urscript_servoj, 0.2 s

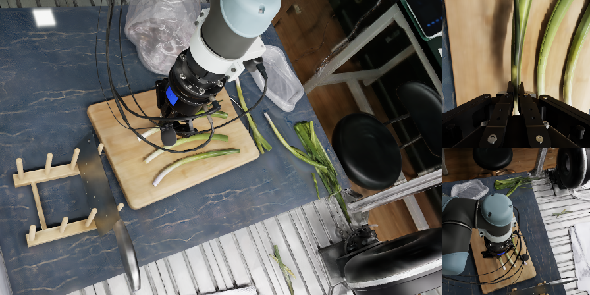R joints -18 -83 106 -110 -90 -114, 514 -60 57, 0 0 -100, 99 14 0, 7. Camera 788 -391 762, -23 51 -83, 39 83 40
servoj([-0.3119, -1.4543, 1.8432, -1.9205, -1.5770, -1.9977])
rq_move(234)

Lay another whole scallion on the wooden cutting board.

servoj([-0.3104, -1.4321, 1.8744, -1.9724, -1.5771, -1.9933])
rq_move(248)
